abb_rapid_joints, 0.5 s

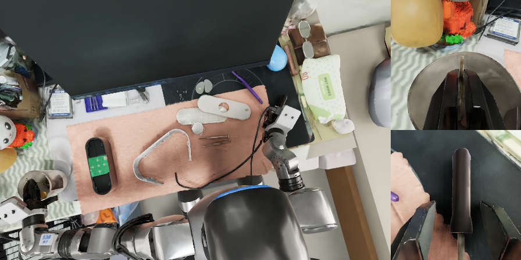R joints 11 -8 1 -30 39 33 -49, 217 -239 9, 64 -44 -63, -58 -81 -2, 43. L joints -4 63 69 63 -6 4 -61, 168 529 103, 88 23 -41, 25 -97 1, 4. Camera 165 55 750, 8 -2 -100, -22 -98 0
T_ROB_R: MoveAbsJ [11.1,-8.5,1.4,-30.4,39.3,32.9,-48.5], vmax, fine, tool0;
T_ROB_R: g_MoveTo 42.6;
T_ROB_L: MoveAbsJ [-3.7,63.5,68.6,63.4,-6.0,4.4,-61.4], vmax, fine, tool0;
T_ROB_L: g_MoveTo 4.5;

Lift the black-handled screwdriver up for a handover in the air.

T_ROB_R: MoveAbsJ [11.3,-8.3,1.1,-31.2,40.0,34.9,-49.6], vmax, fine, tool0;
T_ROB_R: g_MoveTo 0.0;
T_ROB_L: MoveAbsJ [-4.5,65.1,68.0,67.6,-6.0,1.9,-62.2], vmax, fine, tool0;
T_ROB_L: g_MoveTo 15.8;
